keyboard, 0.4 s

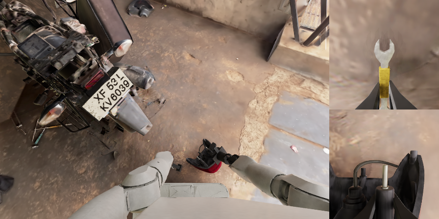R 273 1110 226, -48 76 45, 67 -2 74, 19. L -19 1170 153, 0 100 0, -38 0 -92, 12. Base. Camera 1218, -2 90 44, 100 3 0

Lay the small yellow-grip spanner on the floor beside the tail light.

R> x19 L> d3 x12
